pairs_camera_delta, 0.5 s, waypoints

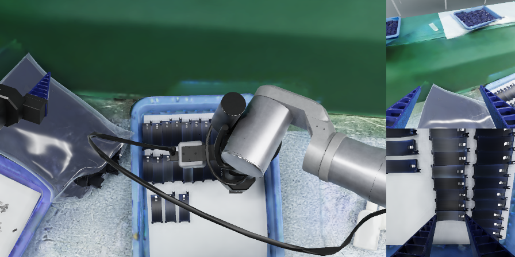R 66 68 1151, -18 25 95, -4 -97 25, 51. L -270 -95 943, 28 -63 73, 94 32 -9, 103. Camera 1156, 0 -25 -97

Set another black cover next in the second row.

R: position x=-6 y=+4 z=-16 rotation rx=+0.0 ry=+0.7 rz=+0.3 grip=+15
